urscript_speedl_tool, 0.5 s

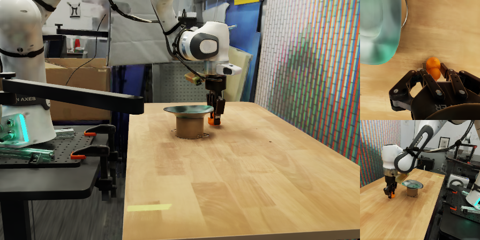R 129 318 1313, 1 100 0, -24 0 97, 36. Camera 339, 0 23 97, 100 -1 0

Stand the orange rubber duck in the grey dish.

speedl(in_tool([0.065, -0.058, -0.166, 0.01, 0.00, 0.01]), a=5)
rq_move(254)
